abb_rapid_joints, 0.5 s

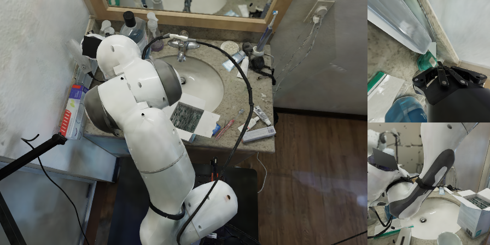R joints 32 49 -4 -90 -56 183 141, 685 463 61, 59 34 -74, 59 44 67, 0. Camera 43 26 909, 33 1 -94, 8 -100 1
MoveAbsJ [31.6,49.2,-3.9,-90.0,-56.2,182.5,140.8], vmax, fine, tool0;
g_MoveTo 0.0;

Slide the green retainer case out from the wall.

MoveAbsJ [35.0,53.5,-9.1,-86.9,-55.3,186.7,144.1], vmax, fine, tool0;
g_MoveTo 0.3;
